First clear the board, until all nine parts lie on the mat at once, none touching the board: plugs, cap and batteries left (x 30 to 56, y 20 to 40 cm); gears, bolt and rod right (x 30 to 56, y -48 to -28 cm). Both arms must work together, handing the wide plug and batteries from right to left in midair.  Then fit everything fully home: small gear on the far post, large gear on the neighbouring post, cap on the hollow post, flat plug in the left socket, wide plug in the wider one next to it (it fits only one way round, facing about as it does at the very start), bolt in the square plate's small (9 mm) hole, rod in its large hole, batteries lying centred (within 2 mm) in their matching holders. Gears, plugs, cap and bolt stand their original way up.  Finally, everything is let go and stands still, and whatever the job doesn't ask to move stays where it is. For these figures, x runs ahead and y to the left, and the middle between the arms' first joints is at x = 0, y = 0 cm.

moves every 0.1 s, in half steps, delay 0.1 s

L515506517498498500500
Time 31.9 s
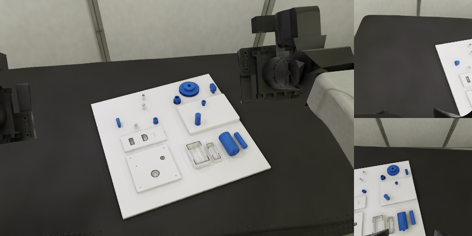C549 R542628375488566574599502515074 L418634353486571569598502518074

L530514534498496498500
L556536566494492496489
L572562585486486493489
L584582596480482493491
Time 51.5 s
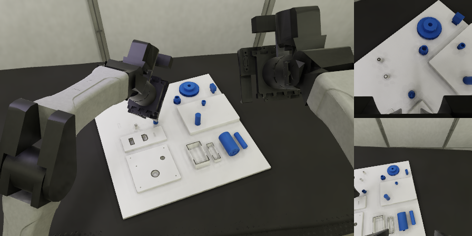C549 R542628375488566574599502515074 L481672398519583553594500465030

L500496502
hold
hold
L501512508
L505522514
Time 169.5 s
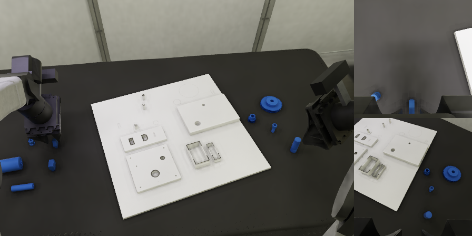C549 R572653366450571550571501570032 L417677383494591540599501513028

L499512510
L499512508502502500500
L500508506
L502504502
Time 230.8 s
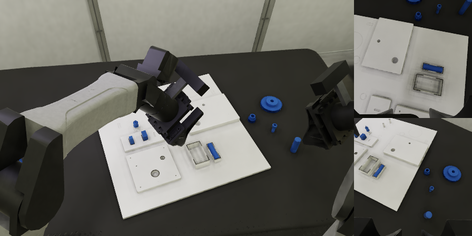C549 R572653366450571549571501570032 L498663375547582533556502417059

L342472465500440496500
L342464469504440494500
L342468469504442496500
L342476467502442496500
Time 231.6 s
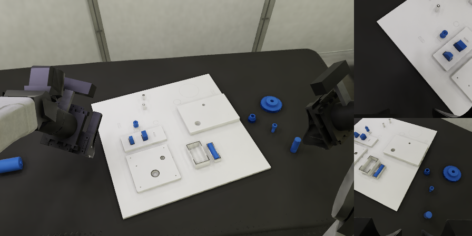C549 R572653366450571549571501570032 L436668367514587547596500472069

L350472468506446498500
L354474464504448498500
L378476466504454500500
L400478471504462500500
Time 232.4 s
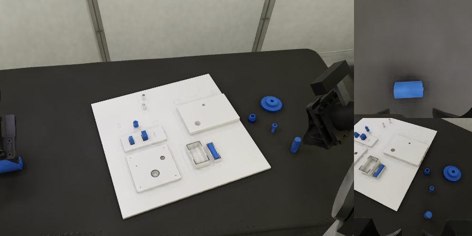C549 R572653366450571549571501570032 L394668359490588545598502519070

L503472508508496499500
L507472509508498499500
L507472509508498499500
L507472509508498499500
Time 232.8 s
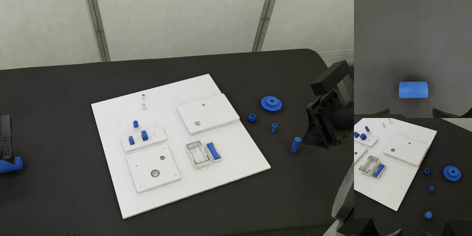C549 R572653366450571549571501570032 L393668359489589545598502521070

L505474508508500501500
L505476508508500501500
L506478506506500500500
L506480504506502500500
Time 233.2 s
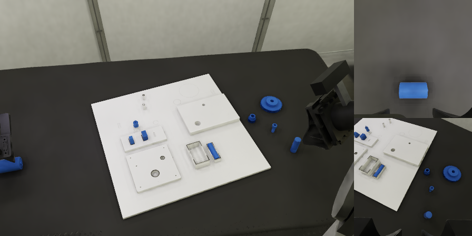C549 R572653366450571549571501570032 L393668359489588546598501522070

L504484504
L504492502
hold
hold
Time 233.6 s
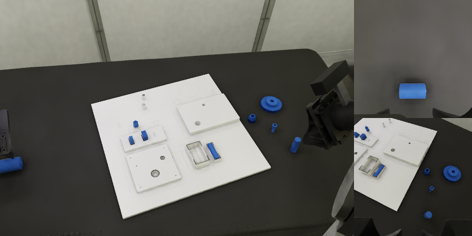C549 R572653366450571549571501570032 L393665360489587548597500522070

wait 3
L499518508
L499534518
L498546524
L503560520
L505564514492502497500
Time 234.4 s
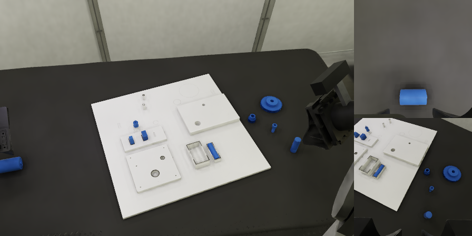C549 R572653366450571549571501570032 L392666363488585551598501522070

L505558508492500497500
L506552504492500497500
L506552502492500497500
L506554500490500497500
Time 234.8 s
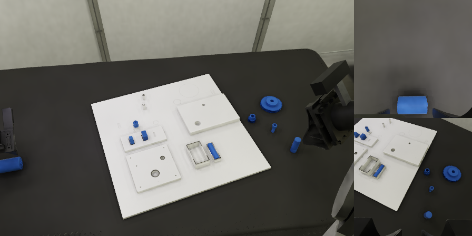C549 R572653366450571549571501570032 L392669366488585552598501521070

L506554500490498495500
L506554500490498497500
L506548500492498497500
L506540498492500497500
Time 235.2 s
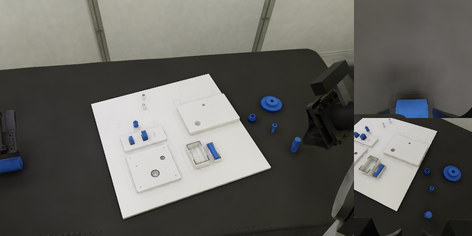C549 R572653366450571549571501570032 L392672367489585551598501521070

L506538494492498497500
L504538494492498497500
L504536494492498497500
L504536494492498497500
L505532492494498498500
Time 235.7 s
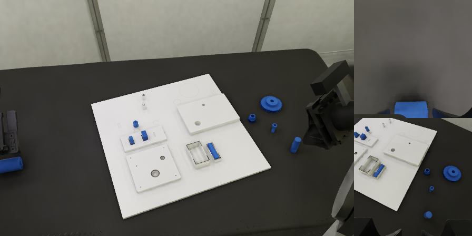C549 R572653366450571549571501570032 L392674367489586550598500521070

L502520494
L503514490
L505514490
L503510492
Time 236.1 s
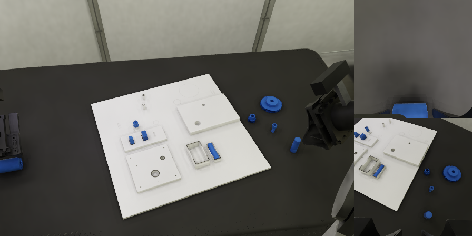C549 R572653366450571549571501570032 L392676368489586550598500521070

L500506496
hold
hold
hold
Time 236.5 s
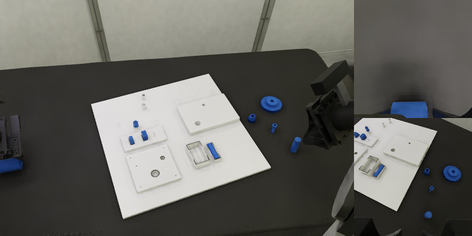C549 R572653366450571549571501570032 L393677367490587549598500521070

hold
hold
L500498500500500500472
L500498500500500500472
L500498500500500500485
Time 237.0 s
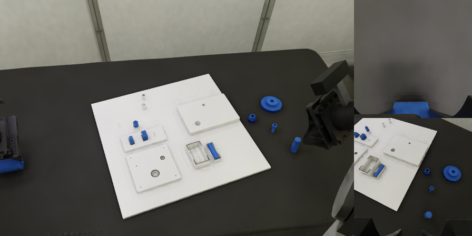C549 R572653366450571549571501570032 L393677367489587549598500522056

L500500500500502500488
L500500500500500500488
L500500500500502500488
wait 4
L501458512508502505490
L502414522516504507490
L540386525514516507490
L574360535516528507490
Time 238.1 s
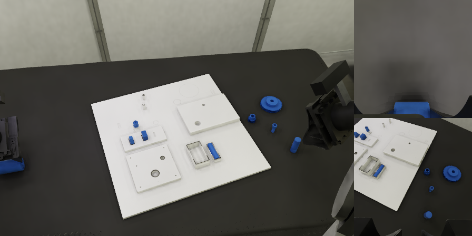C549 R572653366450571549571501570032 L394676365490588546598500521054

L620378536514544505490
L647414526510554503490
L663446517506558500490
L667456521510560501490
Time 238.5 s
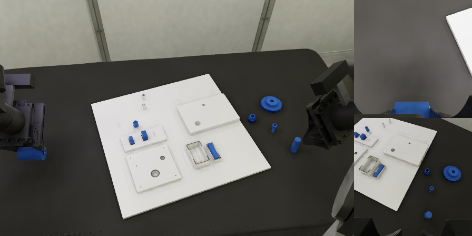C549 R572653366450571549571501570032 L411665367499588547600500502054

L665452525514560499490
L665450527516560499490
L666446531516558497490
L670446536516558497490
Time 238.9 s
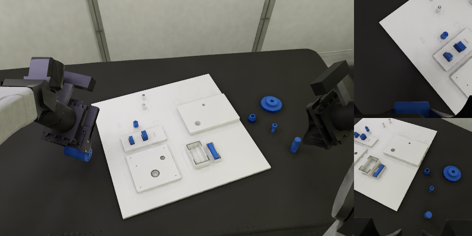C549 R572653366450571549571501570032 L443664368517588544593500464054

L672456536514558497490
L672466530510560497490
L675468528510560497490
L674464530512560495490
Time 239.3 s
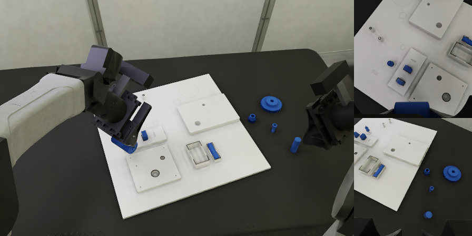C549 R572653366450571549571501570032 L471660372531587539577501436054

L669484518508560497490
L662504505502560498490
L635528497498552500490
L612542498498544500490
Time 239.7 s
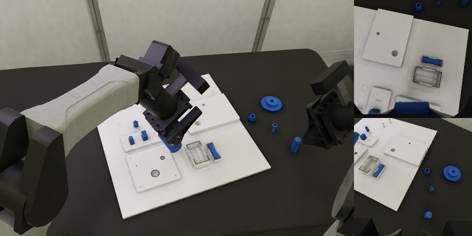C549 R572653366450571549571501570032 L498662373542587527553501415054

L578532503500532498490
L557516510504524496490
L535494512506514494490
L526490508504510494490
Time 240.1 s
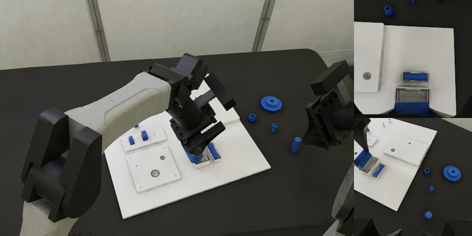C549 R572653366450571549571501570032 L510670372544588518539499408054

L520490505504506496490
L520490505504504496490
L518490505502504496490
L516490507502504496490
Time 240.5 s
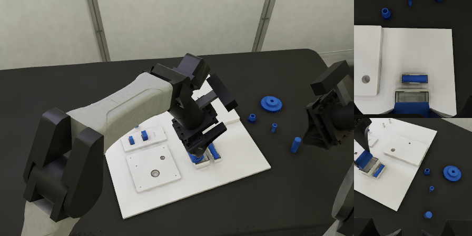C549 R572653366450571549571501570032 L511670372545588517537500407054

L512490505
L508488503
L504488502
L504490502
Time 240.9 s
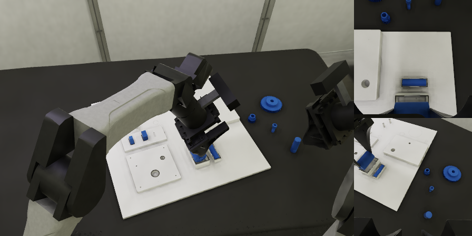C549 R572653366450571549571501570032 L512670373546587517536500407054

hold
hold
hold
hold
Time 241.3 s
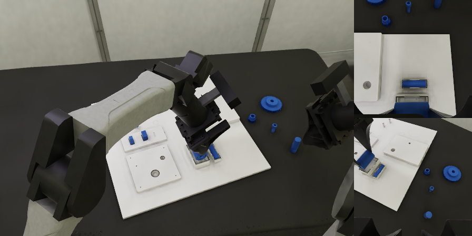C549 R572653366450571549571501570032 L513669373546587518535500406054

L500506500
L500508500
L500512500
L500516500498500502490
L500520500
L502522500
L502516500
L502510500
L502508500
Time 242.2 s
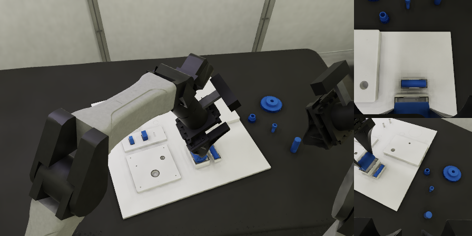C549 R572653366450571549571501570032 L513671373546587516535499406054

L500508500
L500508502
L498508498
L496510498
L496510496
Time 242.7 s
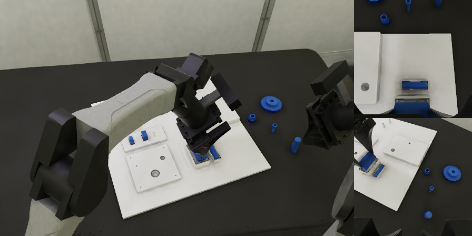C549 R572653366450571549571501570032 L513671374546587517535500406054

L496510496
L494510496
L496506496
L496504498
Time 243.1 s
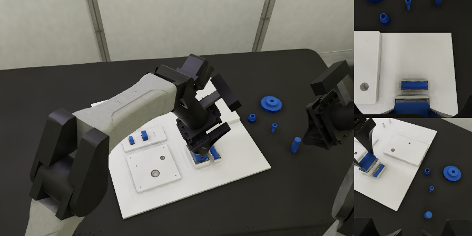C549 R572653366450571549571501570032 L513672373546587517535500406054

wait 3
L500502502
L498504504
L498506506
L496510506
L496512506
L496514506
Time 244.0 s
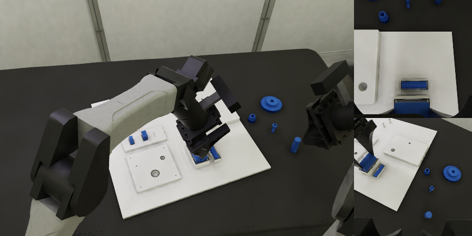C549 R572653366450571549571501570032 L513672373546587517535499406054

L496514504
L494516504498498502490
L494516504
L496514504
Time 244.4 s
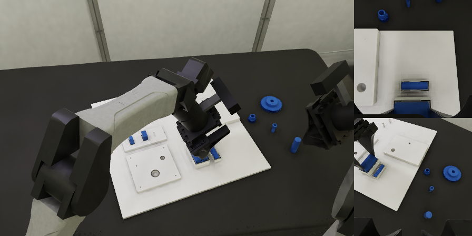C549 R572653366450571549571501570032 L513674374546587516535499406054

L496510504
L496504504
L494504504
L494504504
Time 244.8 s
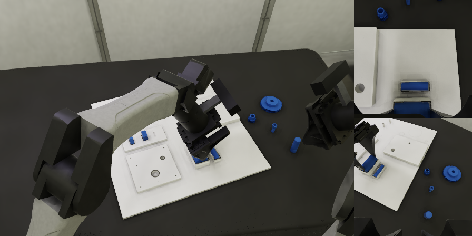C549 R572653366450571549571501570032 L513675374546587516535499406054

L494504504
L496504502
L496504502
L496504500
hold
L498504500
L498504500
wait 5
R495508514498512500500 L498502500498500502520
R490516525494524500500 L498500500498500502520
R482530535486542499500 L498498500498500500515
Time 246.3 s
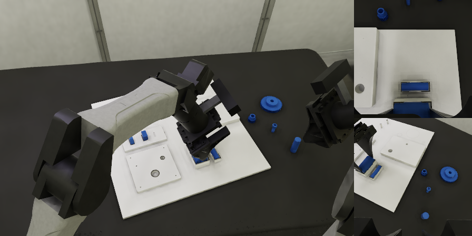C549 R573653368452570553573499569032 L513676374546587517535499406066

R470540534478558502500 L502496496
R471542538476570502500 L502496496
R477540537474578502500 L502496496
R481544539472582502500 L504478500502502498500
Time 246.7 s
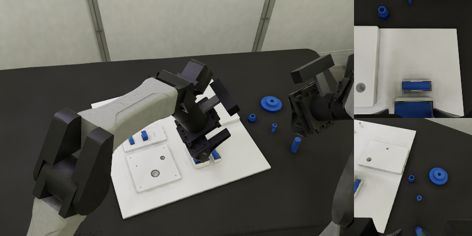C549 R569657378466573560586498551032 L513676374545588517535499406073

R485554539472584502500 L504460502504502496500
R489560537472580500500 L504440504506502494500
R495548542478578497500 L507418509513500491500
R501524542486564495500 L503366510523500484500
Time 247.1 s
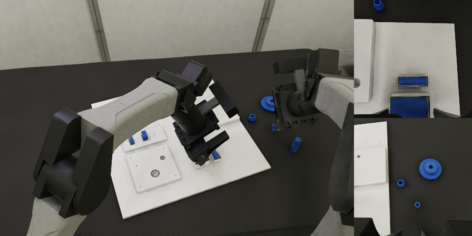C549 R563666384486581557598504519032 L511676372543589513535497407073

R505510540494552494500 L496316506532498478500
R508500527498536496500 L451320481532488474500
R507500517500522496500 L409352458528478474500
R503498510500512498500 L372410437520470477500
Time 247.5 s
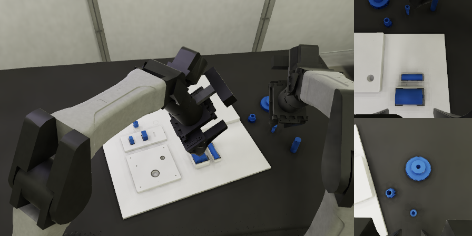C549 R563668388501584554600502496032 L508661370549584522537503407073

R499498510 L360452430513468479500
R497498512 L363466421511468479500
R497498512 L371458421516470477500
R497500508 L375450425520470475500
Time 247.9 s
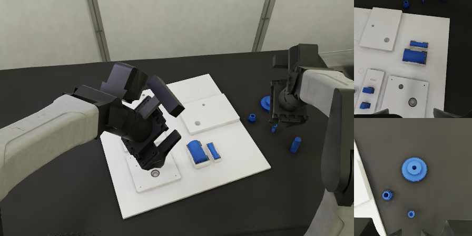C549 R564668389503584554600501492032 L483658357549580535553505416073

L377452427522470475500
L380468432516472477500
L384482434511474479500
L402486441509480481500
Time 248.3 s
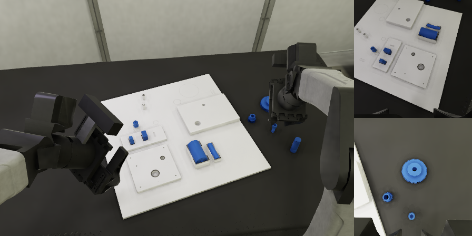C549 R564668390504584554600501491032 L462656346547574548568504427073

L416484440509486483500
L445476458515494487500
L464470471517500489500
L487472485517504493500
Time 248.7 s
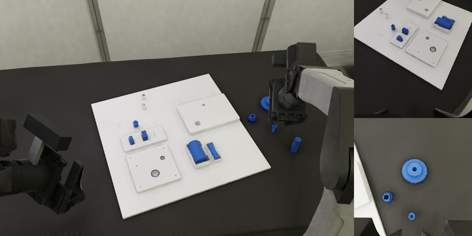C549 R564668390504584554600501491032 L444657336545570555580497440073

L501476492514506497500
L508478497512506499500
L506480498512506499500
L504480498512504499500
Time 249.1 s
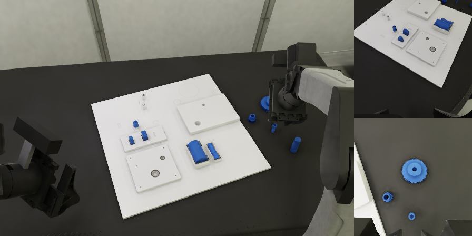C549 R564668390504584554600501491032 L442656335546568557579497439073

L504480498510504499500
L502482500508502499500
L500490500
L500494500
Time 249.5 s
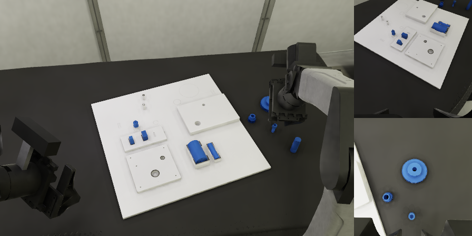C549 R564668390504584554600501491032 L443655335548566558578498438073

hold
hold
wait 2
R499512508
R501524514
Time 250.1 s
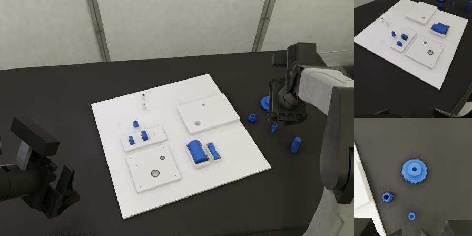C549 R564668390504584554600501491032 L443654335548565559578499438073

R499522514
R501520514
R501516516
R501516518
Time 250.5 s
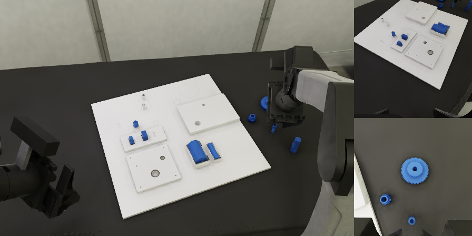C549 R564672392504585553600501492032 L443654335548565559578499438073

R501516516
R501510514
R501508514
R501508514
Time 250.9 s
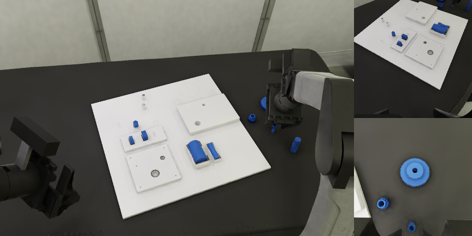C549 R564675393504585553600501492032 L443654335548565559578499438073

R501510516
R501510514
R499506510
R499502508
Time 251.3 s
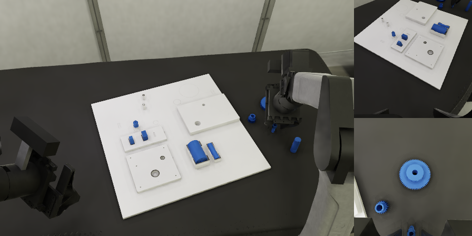C549 R564677395504585553600501492032 L443654335548565559578499438073

R500498506
R502498506
R502498506
R502500506
hold
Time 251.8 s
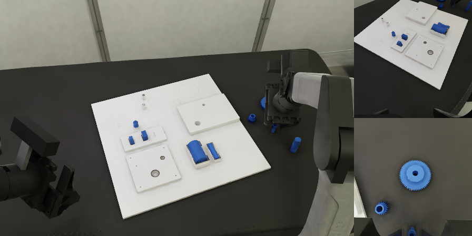C549 R564677395504585553600501492032 L443654335548565559578499438073

hold
hold
hold
R500500498500500500469
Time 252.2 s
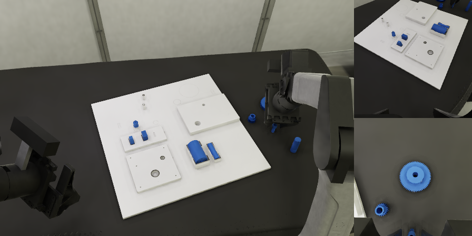C549 R564677396504584554600501492032 L443654335548565559578499438073

R500500498500500500469
R500500498500500500484
R500500498500500500491
R500500498500500500491
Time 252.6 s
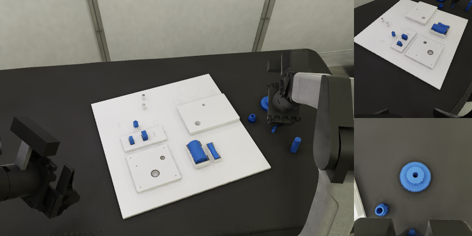C549 R564677396504584554600501492010 L443654335548565559578499438073

R500500498500500500491
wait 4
R495452510510498499491
R491402521520496497491
R453368509518486499491
R420342503516476499491
R373384475508464499491
R349440448498456500491
